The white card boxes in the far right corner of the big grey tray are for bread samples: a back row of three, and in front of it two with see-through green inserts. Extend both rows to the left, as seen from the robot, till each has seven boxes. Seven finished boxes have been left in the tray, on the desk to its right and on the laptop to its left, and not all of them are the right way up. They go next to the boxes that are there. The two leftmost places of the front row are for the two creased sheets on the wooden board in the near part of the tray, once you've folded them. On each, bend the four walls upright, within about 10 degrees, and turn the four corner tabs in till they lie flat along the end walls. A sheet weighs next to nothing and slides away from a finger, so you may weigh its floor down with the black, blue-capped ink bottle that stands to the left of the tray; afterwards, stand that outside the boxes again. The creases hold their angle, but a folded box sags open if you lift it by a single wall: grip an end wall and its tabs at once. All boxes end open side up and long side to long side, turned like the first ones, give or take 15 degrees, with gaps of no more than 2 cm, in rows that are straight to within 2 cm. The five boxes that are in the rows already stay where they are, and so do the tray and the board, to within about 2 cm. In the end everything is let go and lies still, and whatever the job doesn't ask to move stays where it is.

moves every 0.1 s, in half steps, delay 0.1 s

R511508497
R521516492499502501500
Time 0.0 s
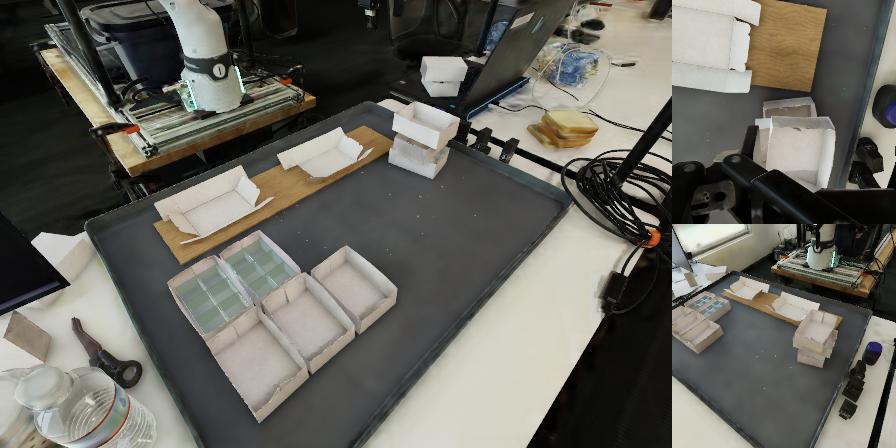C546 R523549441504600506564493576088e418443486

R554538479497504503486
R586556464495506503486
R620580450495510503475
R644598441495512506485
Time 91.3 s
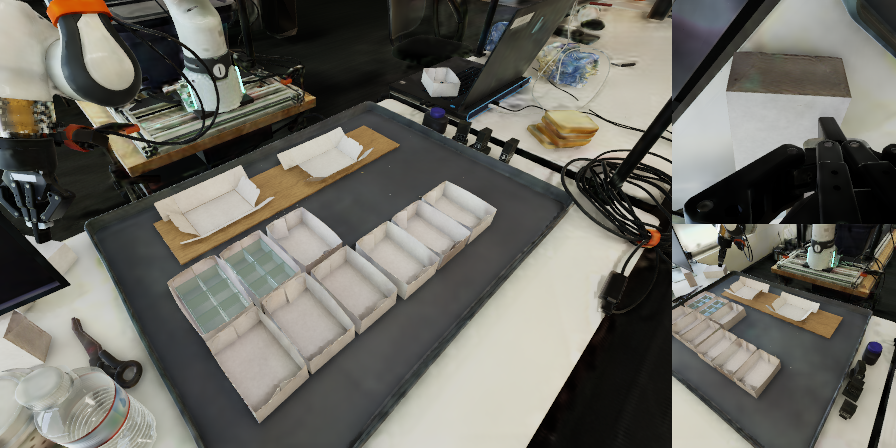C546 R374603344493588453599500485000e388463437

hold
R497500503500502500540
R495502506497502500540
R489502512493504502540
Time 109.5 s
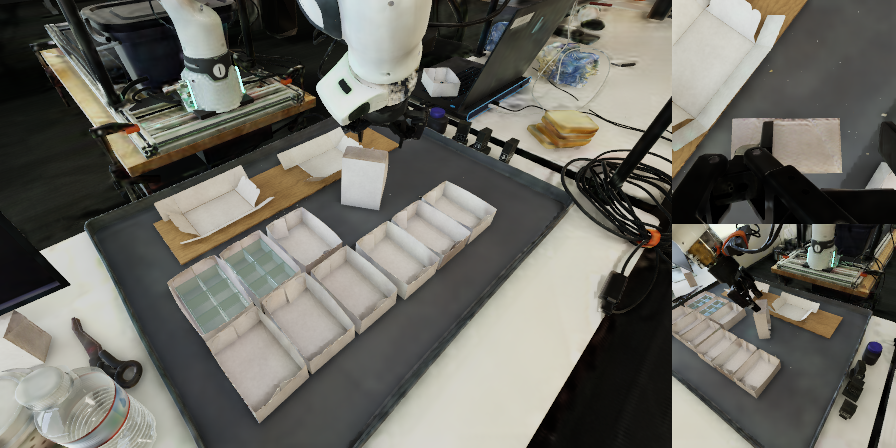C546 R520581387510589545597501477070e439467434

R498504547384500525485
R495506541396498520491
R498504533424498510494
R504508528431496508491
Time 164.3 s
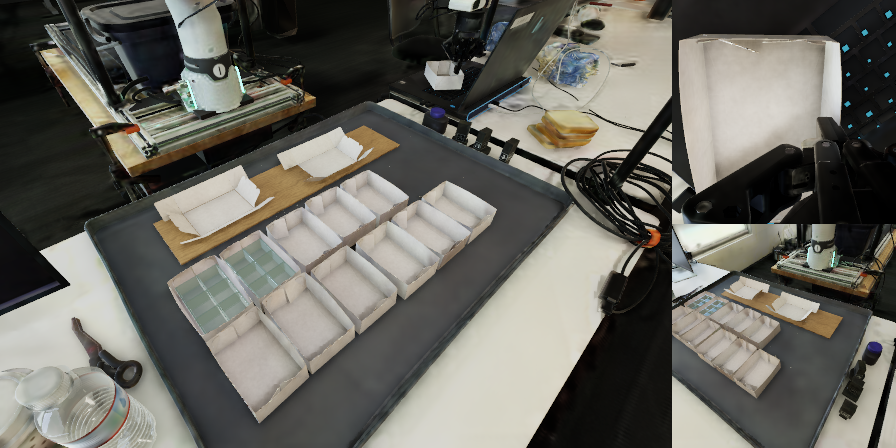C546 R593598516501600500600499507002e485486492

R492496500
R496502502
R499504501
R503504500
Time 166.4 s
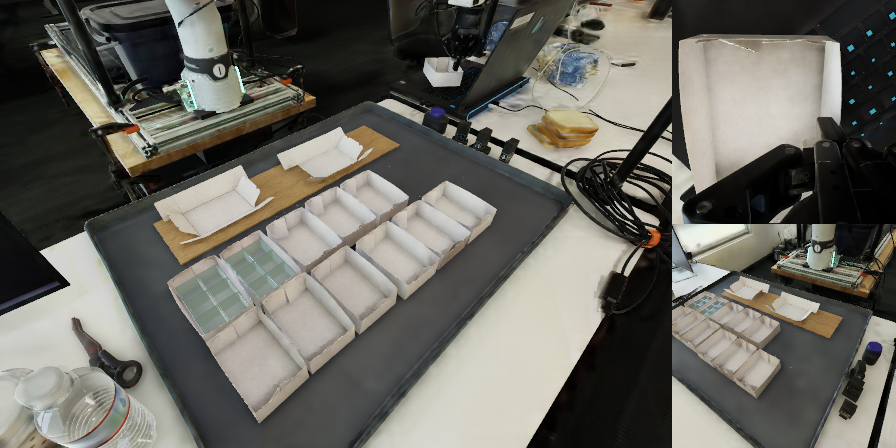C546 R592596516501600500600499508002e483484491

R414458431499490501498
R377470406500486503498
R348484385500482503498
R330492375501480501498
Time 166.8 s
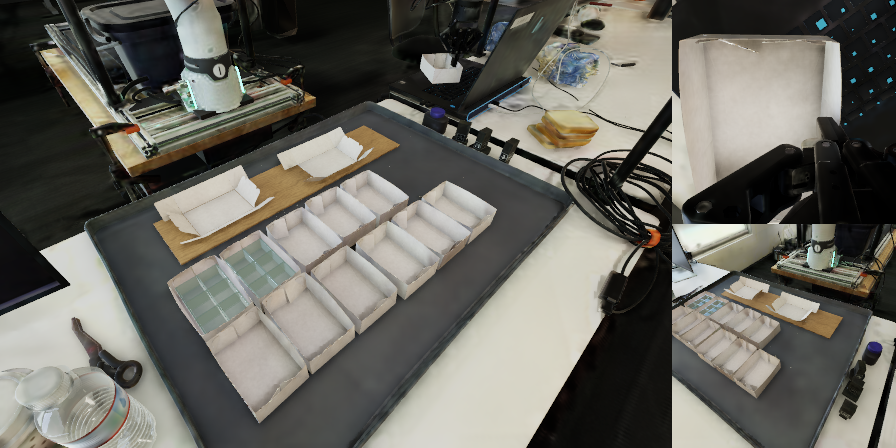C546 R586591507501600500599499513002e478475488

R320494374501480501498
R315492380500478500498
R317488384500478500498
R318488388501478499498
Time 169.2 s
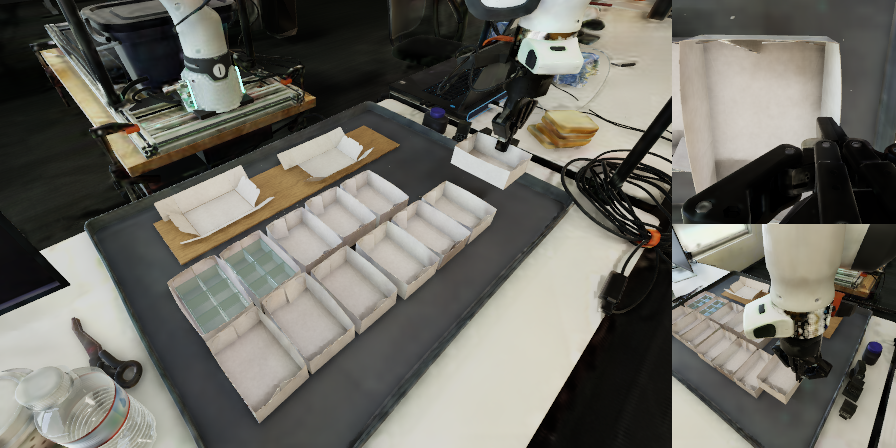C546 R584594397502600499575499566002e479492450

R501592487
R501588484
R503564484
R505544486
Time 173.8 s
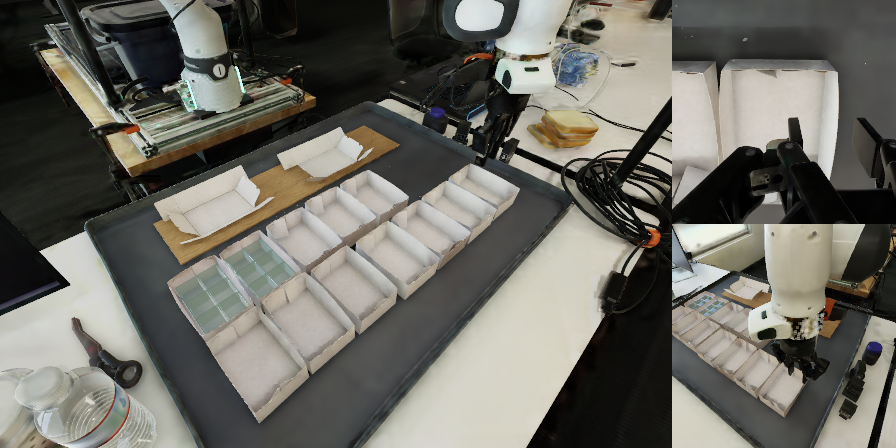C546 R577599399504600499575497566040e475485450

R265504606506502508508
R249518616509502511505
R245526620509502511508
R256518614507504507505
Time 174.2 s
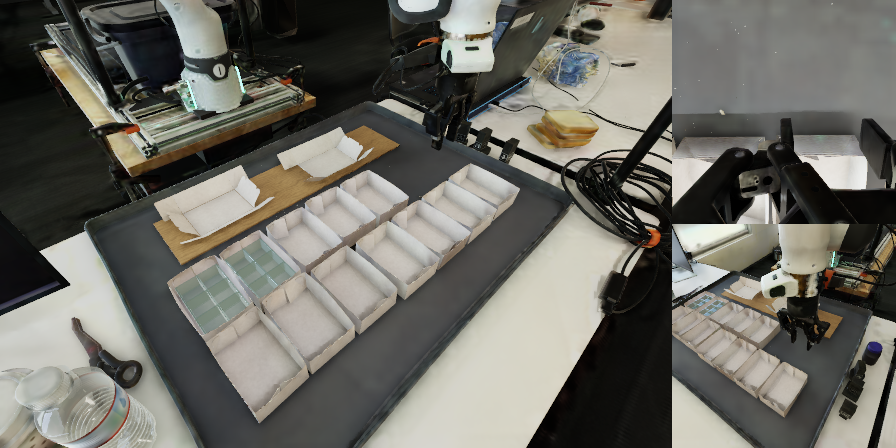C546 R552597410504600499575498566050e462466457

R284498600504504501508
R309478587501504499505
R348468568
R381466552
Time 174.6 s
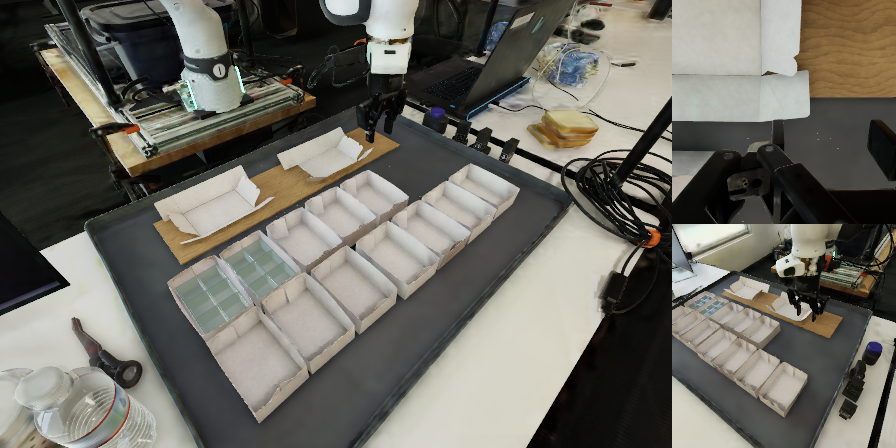C546 R521601425500600502575499566059e448454464

R425470530
R460474512
R486478498
R501482490
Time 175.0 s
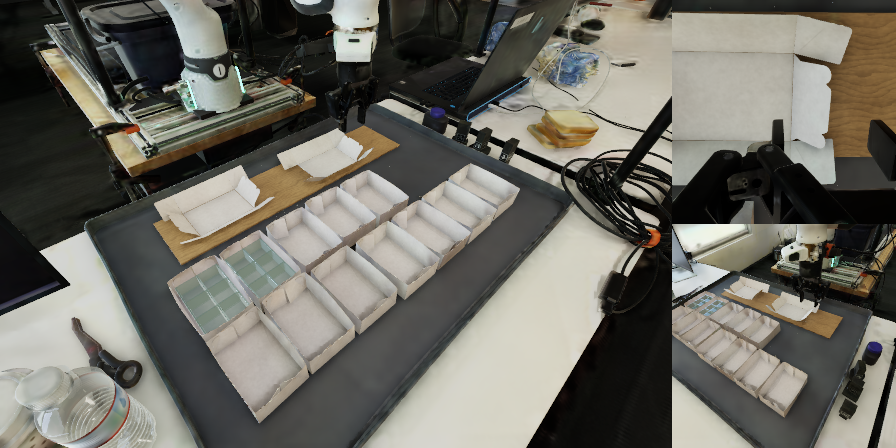C546 R508599432500600502575499566059e439449469

R506486487
R509488487
R509488487
R508488488
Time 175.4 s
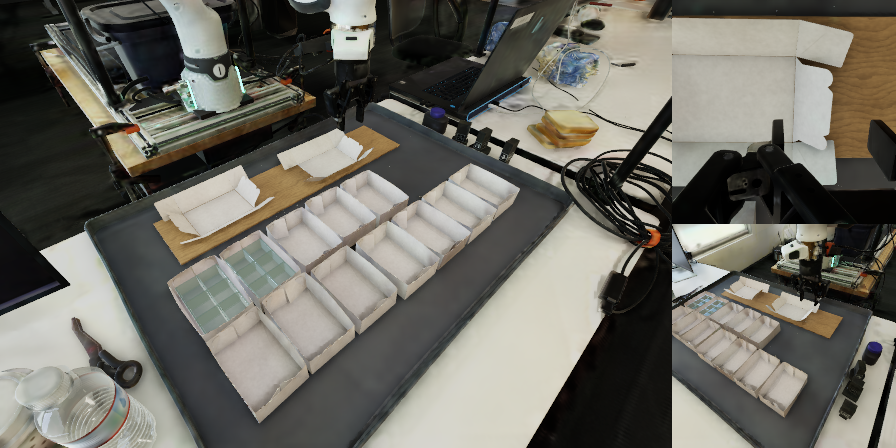C546 R507598432501600501575499566059e437448470

R508490491
R507494495
R507498498
hold
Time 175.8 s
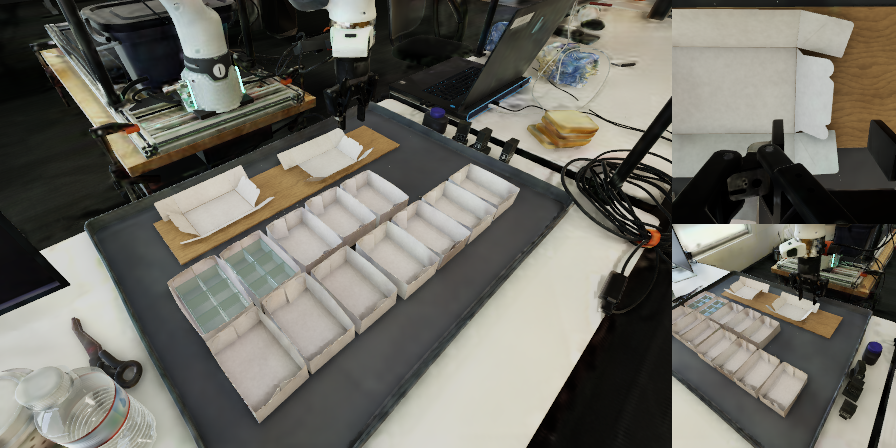C546 R508597430502600501576498565059e436448470

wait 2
R500504503
R500504503
R500504503
R500504503
R500504503
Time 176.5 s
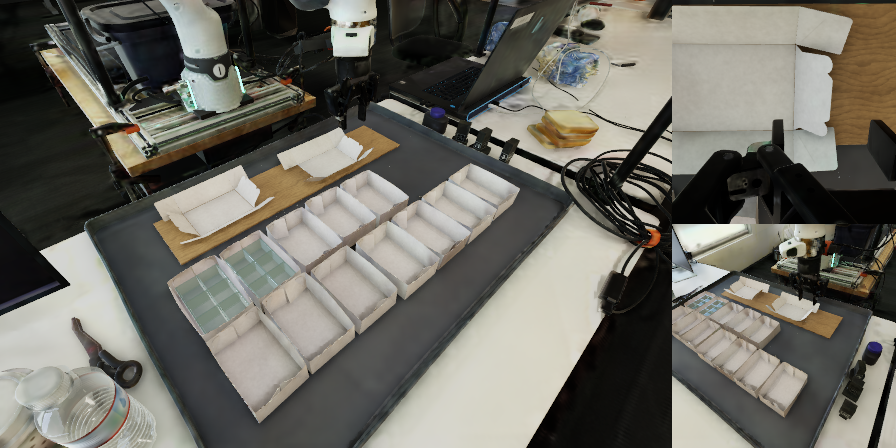C546 R508597430502600501576498565059e436448470

hold
hold
hold
hold
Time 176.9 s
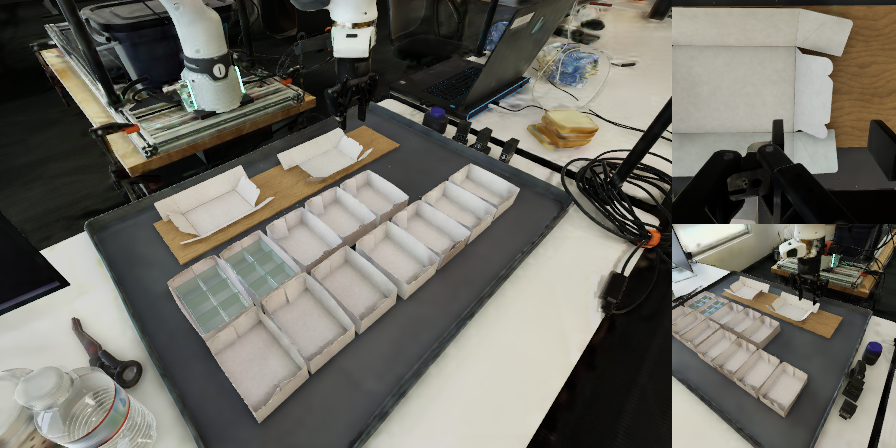C546 R508597430502600501576498565059e437448470

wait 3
R500514500
R499528501
R500556500
R503576500
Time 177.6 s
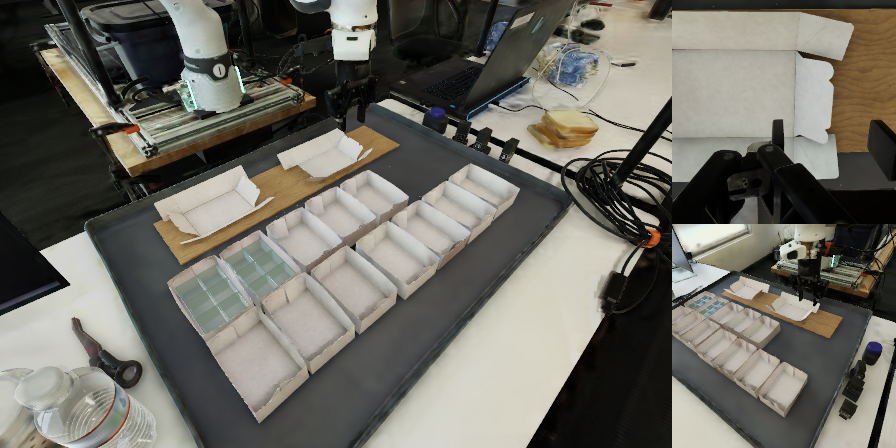C546 R507599431501600502576498565059e439449469

R507588498
R508590497
R511574497
R512558495
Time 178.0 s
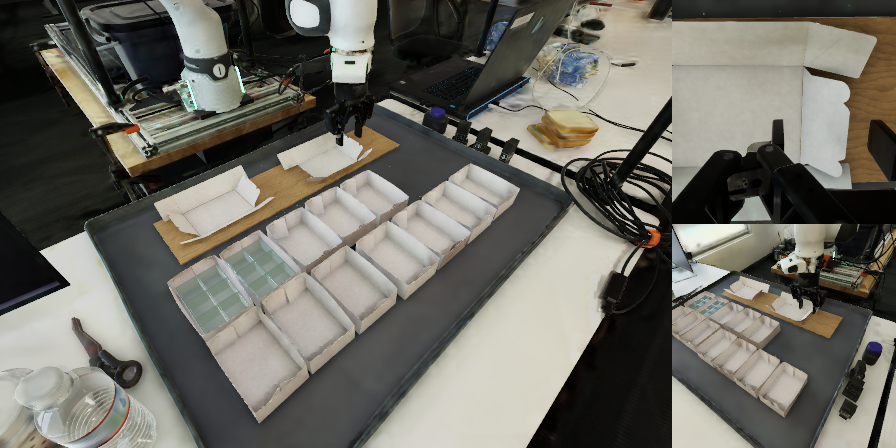C546 R506610432500600502576499565059e446453465

R514534496498498493500
R513516498498498493500
R511502499497498495492
R508494500497500495492
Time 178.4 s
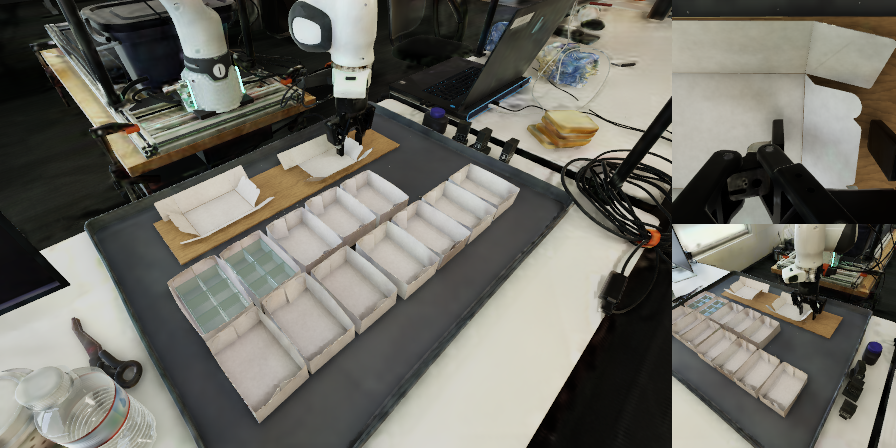C546 R507616432500600503576498565058e452457462

R507492501497500495476
R507492504497500495483
R498482496497500495468
R488474492498500496479
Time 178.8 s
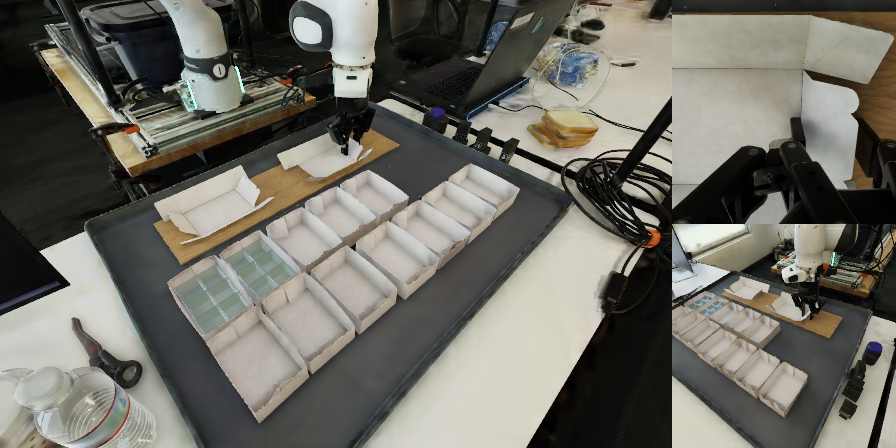C546 R508616431500600503576498565035e451456462

R481470485498500496475
R472466480498500496483
R471470485500500497485
R473476492499500499492
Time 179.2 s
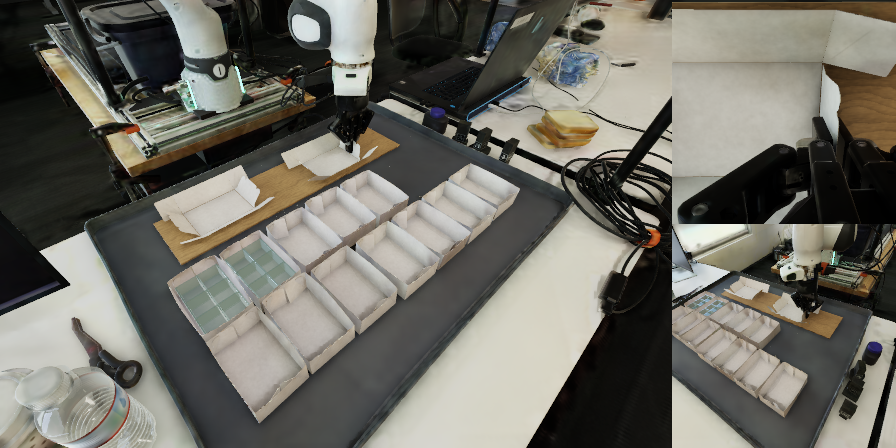C546 R507614429501600502576498565007e450456462

R477480498499500499494
R480482504
R482484502
R482484502
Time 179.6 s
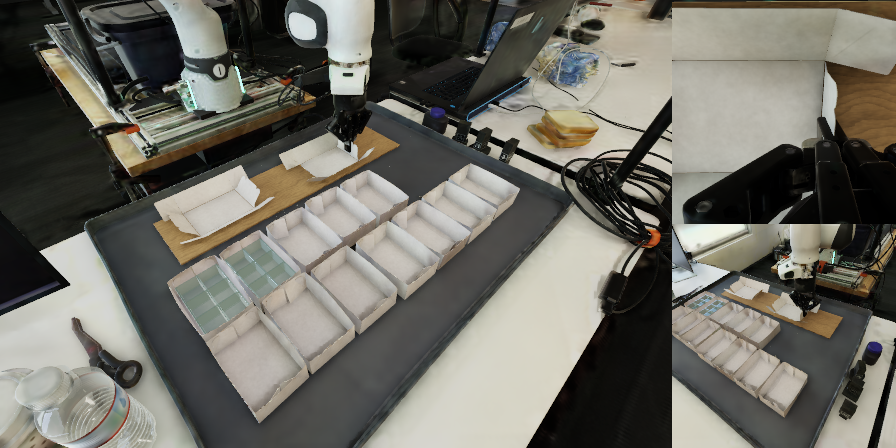C546 R506613429501600502576498565002e449455462

R486484501
R489488498
R494492497
R497498497
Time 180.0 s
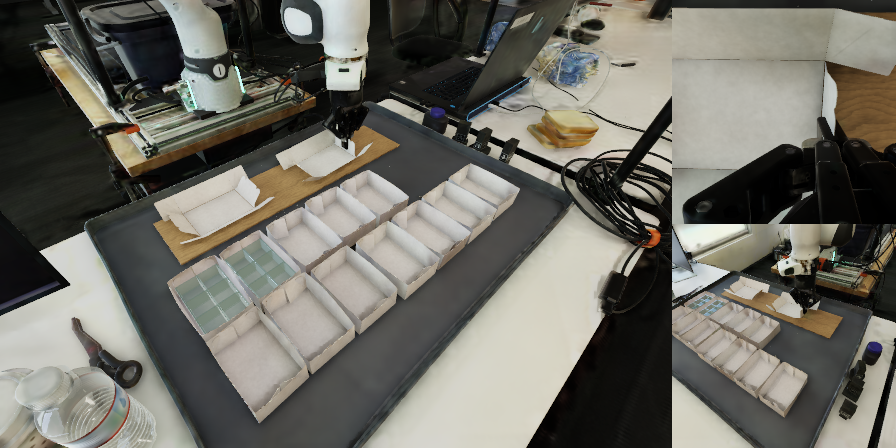C546 R504611429502600502576497565002e447454463

R500502497500498500524
R501504499500498500524
R504504498500498500521
R504504501500500500512
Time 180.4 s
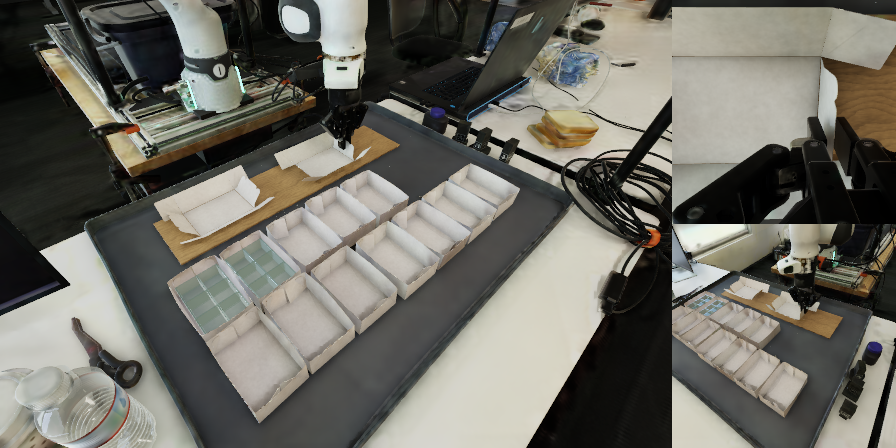C546 R504610429502600502576497565019e446453463

R504504501
R504504501
R504504501
R503504500
R504504498
R504504498
R504504498
R504504498
R504490498
R504476498
R501450499
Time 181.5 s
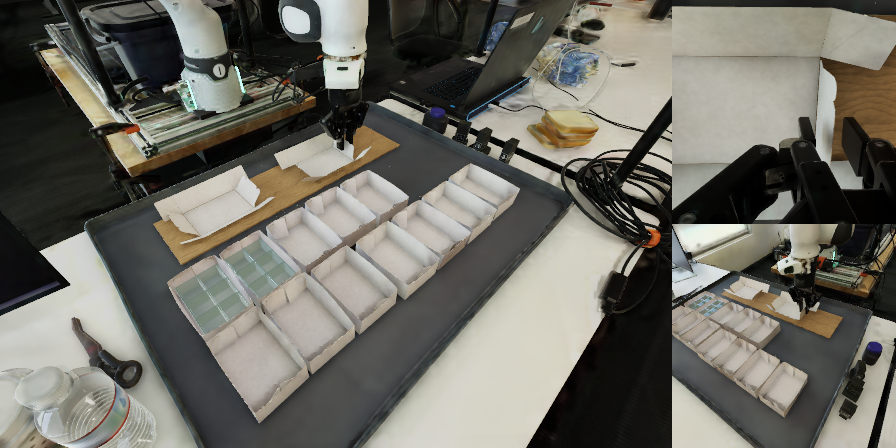C546 R504610429502600502575497566026e445453464

R497426500
R479428487
R460438472499500501500
R422458443497500506512
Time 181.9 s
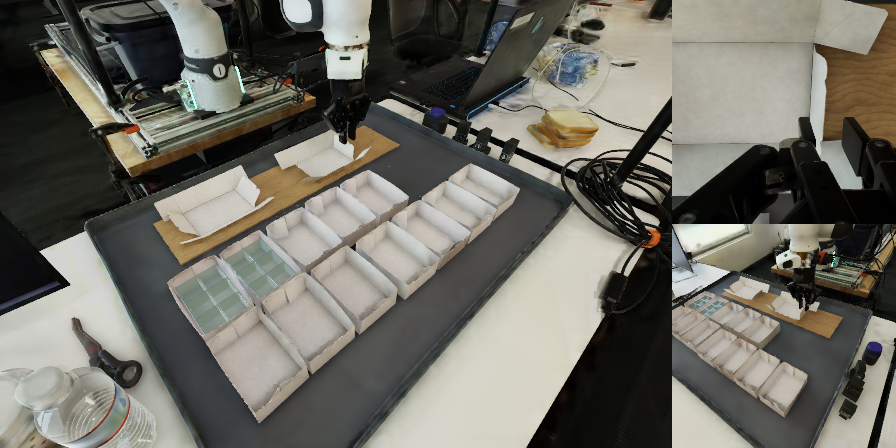C546 R505605427503600502576497565026e442451465

R388476421496498507512
R371484411496498507518
R368486408497498506509
R393486431499496504516
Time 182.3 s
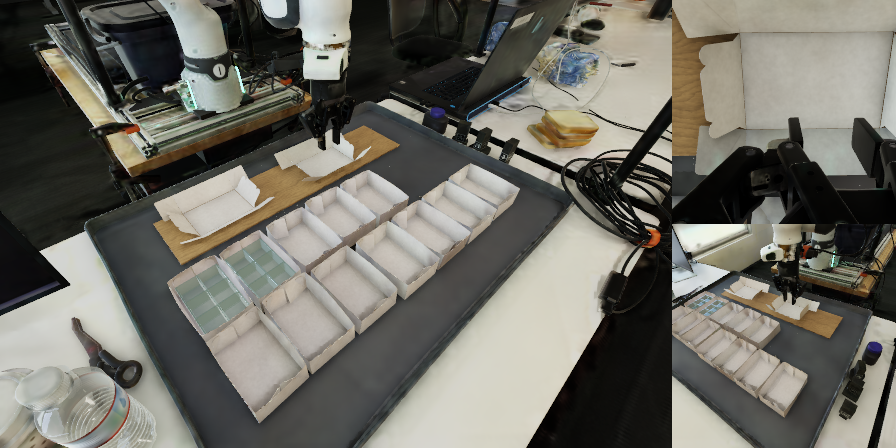C546 R492602414500600499577501564043e436449464

R419484452497496503507
R455484481499494501505
R477484501
R489484512
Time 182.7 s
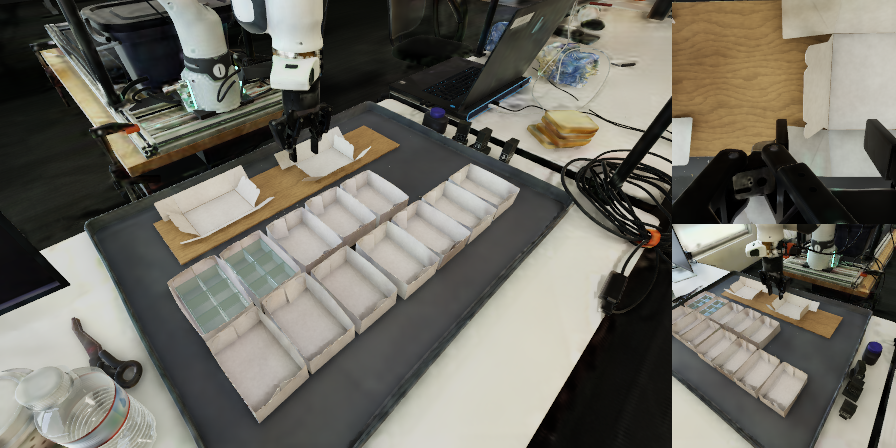C546 R480602405498600498577503564054e433449462

R491486513
R492486512
R492486512
R493486510
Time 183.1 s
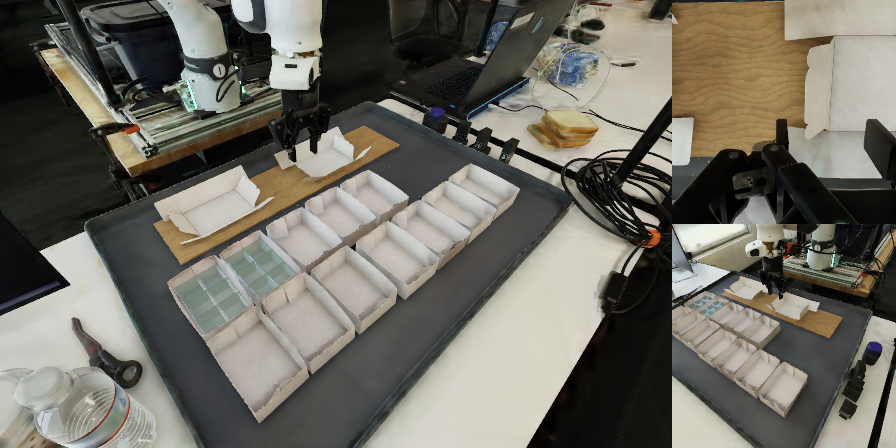C546 R480602405498600498576503565054e432449463

R495488509
R495492506
R497498503
hold
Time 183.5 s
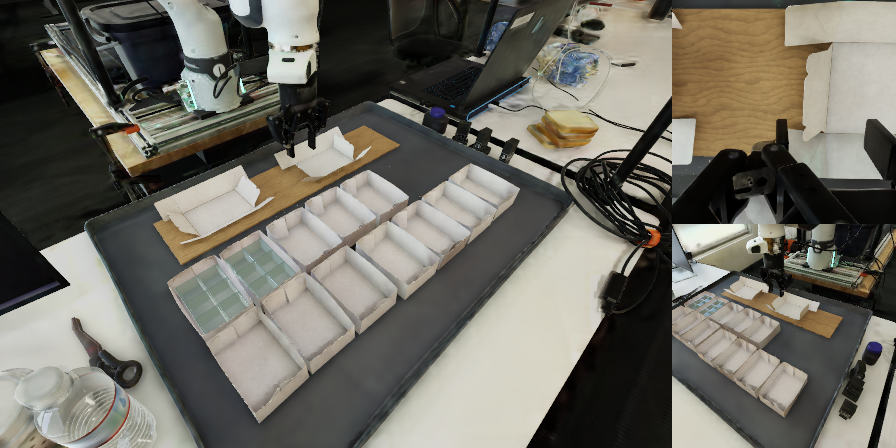C546 R479600406498600498576503566054e430448464

R501504499
R503504497
R503504497
R503504497
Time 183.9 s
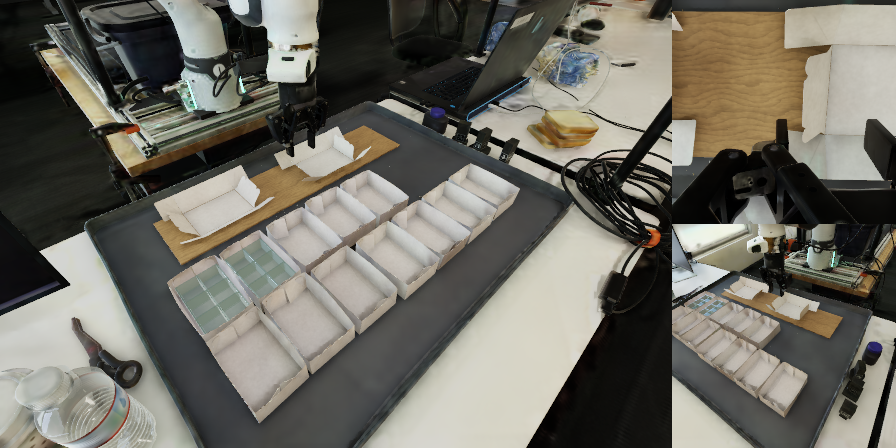C546 R479600407498600498575503566054e430447465

R503504497
R503504497
R503504497
R503504497
R503504497
R503504497
R503502497
R503502497
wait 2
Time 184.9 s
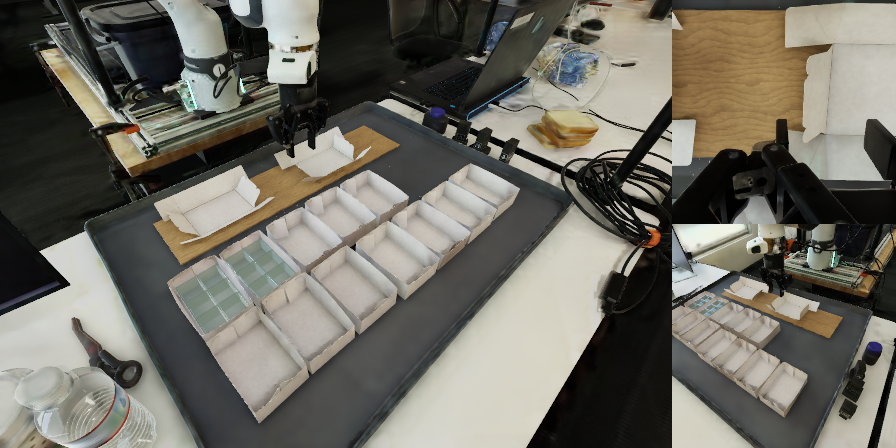C546 R479600406498600498575503566054e431448464

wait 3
R493500502
R486500504
R486514504
R486528504
R489552503
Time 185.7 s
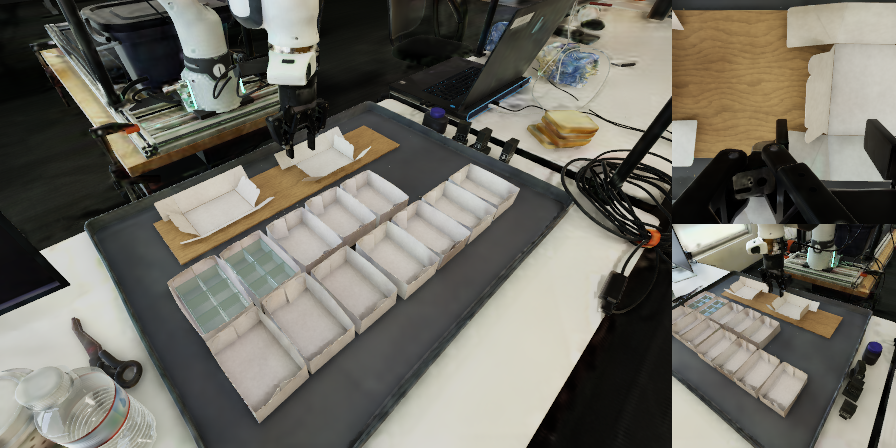C546 R479601406498600498576503565054e431448463

R493572502
R496580499
R499578499
R503560497
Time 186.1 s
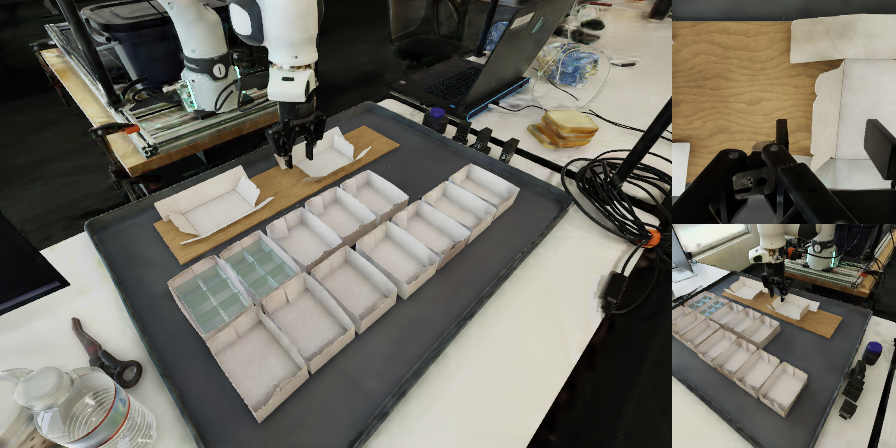C546 R477609407496600499576504565054e437451459

R505542494
R505520491
R502506491
R501498493497498495485
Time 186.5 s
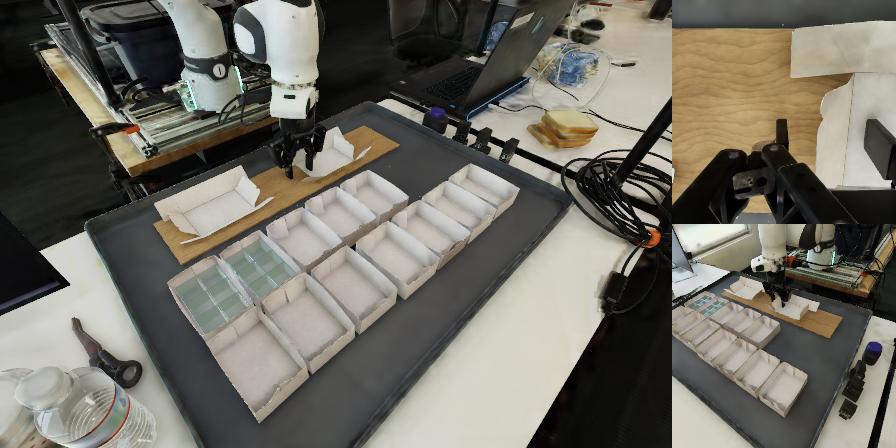C546 R477616407496600499576504565054e442455455

R498494493497498495485
R501488499498500496471
R500484503498500496482
R509480511498500496471
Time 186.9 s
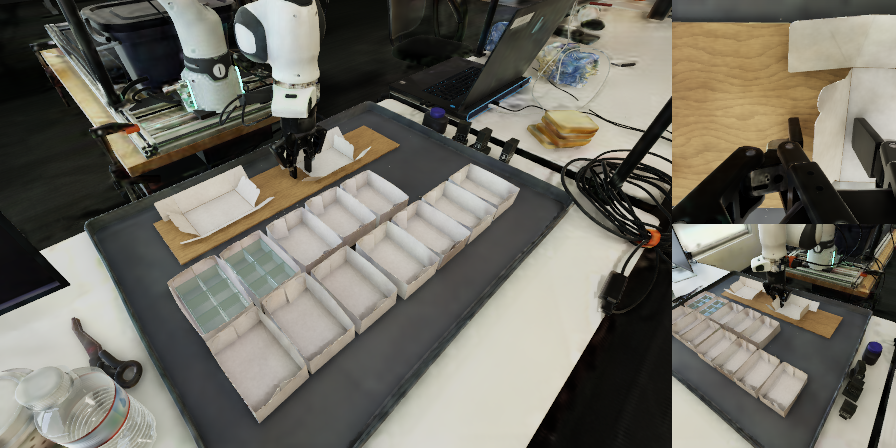C546 R478615407496600499575504566034e442454455

R517474520498500496481
R514476520500500497481
R510478519500502497490
R501482514500504497491
